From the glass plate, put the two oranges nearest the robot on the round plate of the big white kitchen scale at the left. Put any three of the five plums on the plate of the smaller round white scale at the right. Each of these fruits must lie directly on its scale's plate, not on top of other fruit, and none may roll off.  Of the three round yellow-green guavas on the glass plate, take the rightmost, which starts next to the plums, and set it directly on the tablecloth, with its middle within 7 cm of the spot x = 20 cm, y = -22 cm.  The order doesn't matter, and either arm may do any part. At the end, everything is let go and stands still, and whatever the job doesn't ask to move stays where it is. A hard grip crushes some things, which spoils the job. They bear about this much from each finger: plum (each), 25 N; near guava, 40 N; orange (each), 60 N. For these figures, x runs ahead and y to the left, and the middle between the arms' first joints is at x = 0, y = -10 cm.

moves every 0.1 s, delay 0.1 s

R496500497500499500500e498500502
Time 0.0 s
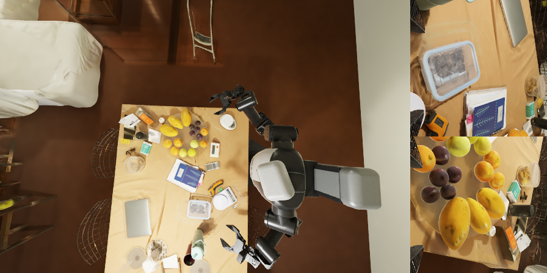C584 R510766332425559472464498593093e609759295 L529767111426559534542500591092e639748141

R485502490500496500500e493499507
R470504480500491499500e486497514
R459507469500487498500e480494521
R454511462502485497500e476491525
R456519458503484494500e474489527
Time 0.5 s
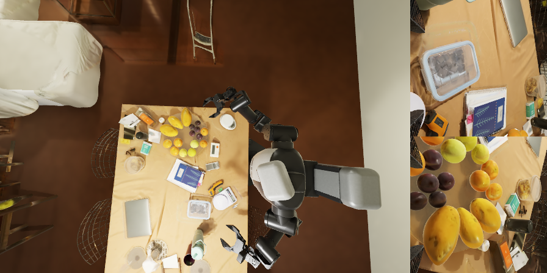C584 R495769322432562461450498586093e602757303 L529767111426559534542500591092e639748141

R462527458505484491500e472485529
R470535463507485489500e473483529
R480542472509487488500e475480528
R490546486511490487500e478479527
R500547500513492486500e481479525
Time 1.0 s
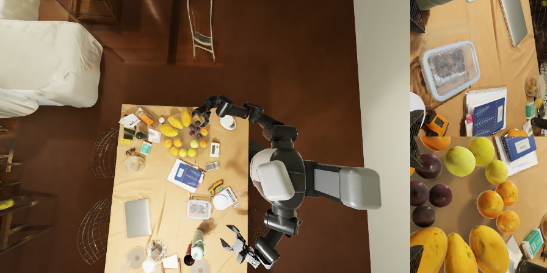C584 R481788307455579457431500572093e590749316 L529767111426559534542500591092e639748141

R506545511513494487500e484480521
R509538517511497489500e489482517
R510528517508498492500e493486513
R507516512505499495500e496492508
R503507505503500498500e498496503
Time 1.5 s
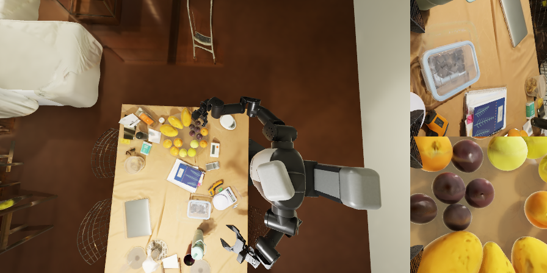C584 R485804314472591470427500568093e585741325 L529767111426559534542500591092e639748141

hold
hold
hold
hold
R498505500500500500495
R496511499500500500495
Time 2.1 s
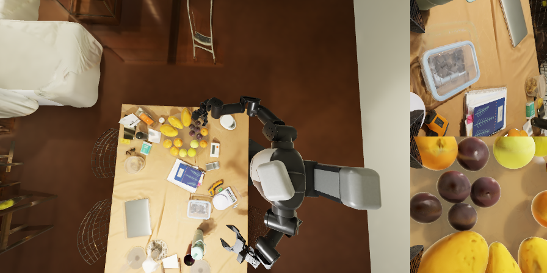C584 R484806314472591471427499568091e584741325 L529767111426559534542500591092e639748141

R497513498499500500495
R499513499499500500490
R500514500500500499490
R501515500500500499490
R500515499500500500490
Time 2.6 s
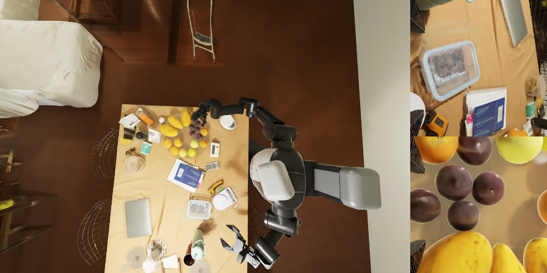C584 R484812314472591470426500568079e583742323 L529767111426559534542500591092e639748141

R501516500500500500490
R502517499500500499490
R502517499500500499492
R501514499500500500495
R501508500500500500490
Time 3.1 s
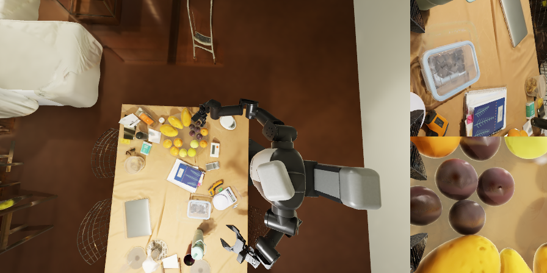C584 R484820314472591471426499568065e583743321 L529767111426559534542500591092e639748141

R501504499499500500490
R501502499499500500490
R501501500500500500490
R501501500500500500490
R500500500500500500490
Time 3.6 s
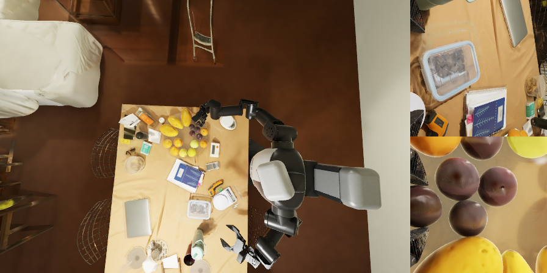C584 R484820313472591470426500568051e583744321 L529767111426559534542500591092e639748141

R500500501500500500490
R500500500500500500490
R500500500500500500490
R501501500500500500491
R501501500500500500495
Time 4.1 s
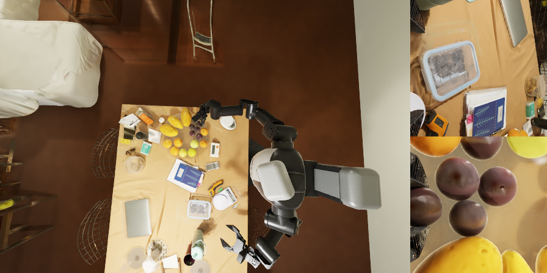C584 R484820314472591470426500568046e583743321 L529767111426559534542500591092e639748141

R500501500500500500495
R500486500500500499495
R500470500500500499505
R499459501
R500458501
